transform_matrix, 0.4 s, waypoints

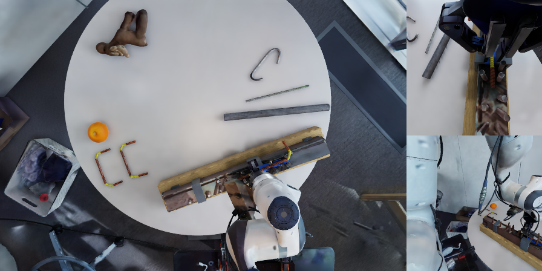R 509 69 151, -1 1 -100, -91 -41 0, 21. Camera 757 231 1100, -13 1 -99, 1 -100 -1
matrix: 0.413 -0.911 -0.007 0.509 -0.911 -0.413 0.011 0.069 -0.013 0.002 -1.000 0.151; gripper: 0.021

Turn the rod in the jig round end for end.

matrix: 0.407 -0.913 -0.005 0.510 -0.913 -0.407 -0.001 0.069 -0.001 0.005 -1.000 0.149
